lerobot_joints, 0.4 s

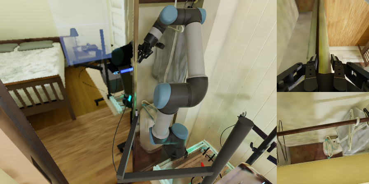R joints -200 -103 53 -20 -55 57, 264 200 751, -8 64 -76, -99 -12 0, 32. Camera -454 484 1039, 77 -30 -56, -37 -93 0
{"j1.pos": -199.6, "j2.pos": -103.0, "j3.pos": 53.5, "j4.pos": -19.6, "j5.pos": -54.8, "j6.pos": 56.6, "grip.pos": 38}

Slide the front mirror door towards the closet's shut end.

{"j1.pos": -199.3, "j2.pos": -103.2, "j3.pos": 53.5, "j4.pos": -19.8, "j5.pos": -54.8, "j6.pos": 57.1, "grip.pos": 0}
